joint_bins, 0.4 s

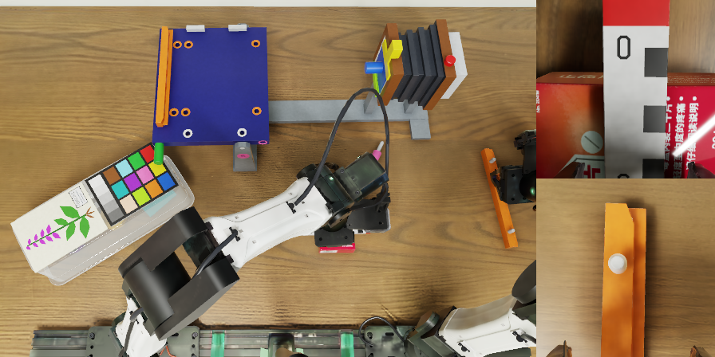R joints -41 100 56 -23 -21 -44, 320 -451 50, 51 3 -86, 9 -100 1, 43. L joints -56 113 80 -44 8 32, 215 -105 52, 1 -25 -97, -100 -3 -1, 36. Camera 22 31 890, 33 -1 -94, 0 -100 1

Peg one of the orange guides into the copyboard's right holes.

132 138 127 141 129 131 117 128 128 128 128 128 128 98
